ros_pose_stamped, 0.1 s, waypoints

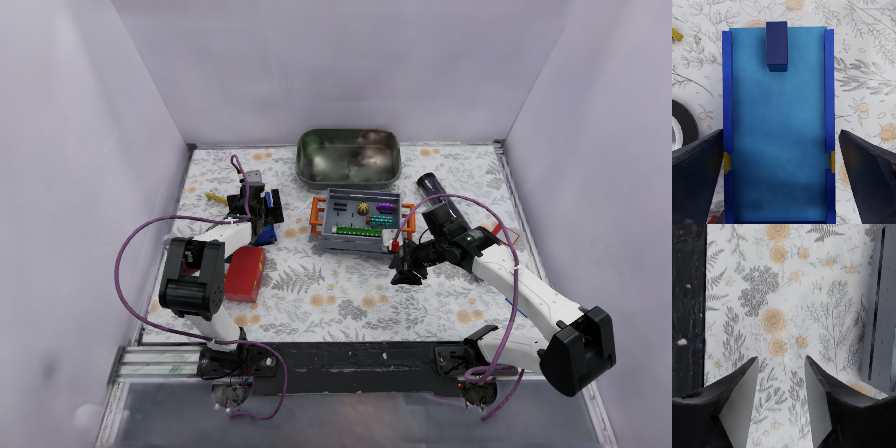R 179 -93 153, -1 78 -63, 100 0 -1, 40. L 418 283 63, 75 14 -65, 18 -98 0, 94. Camera -196 38 975, 54 1 -84, 0 -100 -1
right_pose: {position: {x: 0.1789, y: -0.0925, z: 0.1532}, orientation: {x: -0.640, y: -0.635, z: -0.302, w: 0.310}}
right_gripper: {position: 0.0399}
left_pose: {position: {x: 0.4184, y: 0.2827, z: 0.0630}, orientation: {x: -0.904, y: -0.083, z: -0.418, w: 0.040}}
left_gripper: {position: 0.0940}

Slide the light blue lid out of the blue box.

right_pose: {position: {x: 0.1793, y: -0.0930, z: 0.1529}, orientation: {x: -0.640, y: -0.635, z: -0.302, w: 0.310}}
right_gripper: {position: 0.0401}
left_pose: {position: {x: 0.4114, y: 0.2837, z: 0.0475}, orientation: {x: -0.906, y: -0.079, z: -0.413, w: 0.038}}
